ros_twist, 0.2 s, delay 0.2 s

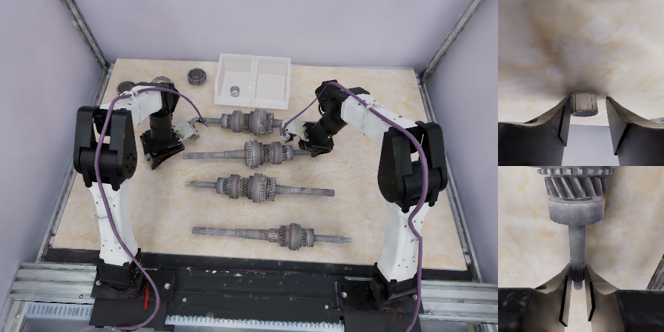R 401 -158 27, -3 38 -92, 99 14 2, 17. L 360 330 12, -16 16 -97, -82 -58 4, 48. Camera -81 16 840, 46 2 -89, 4 -100 0

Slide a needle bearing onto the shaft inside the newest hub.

right_twist: {linear: {x: 0.000, y: 0.000, z: 0.000}, angular: {x: 0.00, y: 0.00, z: 0.00}}
right_gripper: {position: 0.000}
left_twist: {linear: {x: 0.017, y: -0.010, z: -0.019}, angular: {x: 0.09, y: 0.07, z: -0.03}}
left_gripper: {position: 0.048}
